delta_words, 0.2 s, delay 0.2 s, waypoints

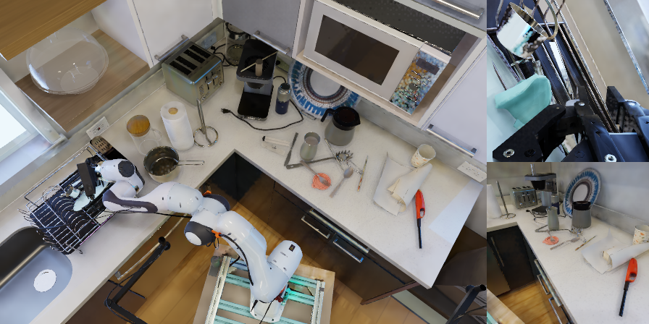R -736 1345 704, -78 57 25, -20 -62 76, 26. Camera 1502, 0 87 49, 100 0 0

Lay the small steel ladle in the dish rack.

R right 15 up 31 near 9 tipaway 0 open 1
